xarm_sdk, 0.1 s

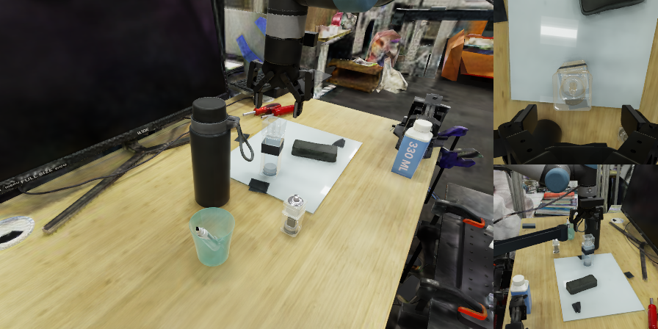R 583 27 188, 0 0 -100, -100 -9 0, 85. Camera 303 581 450, 45 -70 -56, -83 -56 4
arm.set_servo_cartesian([582.8, 26.6, 188.1, -179.9, 0.2, -85.1])
arm.set_gripper_position(848)

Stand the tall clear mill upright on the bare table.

arm.set_servo_cartesian([592.4, 14.3, 187.2, -180.2, 0.3, -85.8])
arm.set_gripper_position(846)
